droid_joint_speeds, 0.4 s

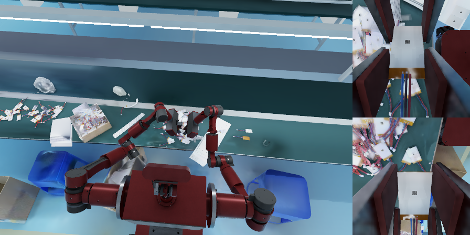R joints 149 -105 -88 -70 19 124 113, 492 -62 172, 0 42 -91, -100 0 0, 27. L joints -134 -108 138 -86 -38 103 22, 492 -23 186, 1 -42 -91, -100 0 -1, 27. Camera -136 -41 1335, 53 3 -84, 8 -100 1

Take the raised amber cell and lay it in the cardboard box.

[0.00, 0.00, 0.00, 0.00, 0.00, 0.00, 0.00, 0.71, 0.00, 0.00, 0.00, 0.01, 0.00, 0.00, 0.01, 0.76]
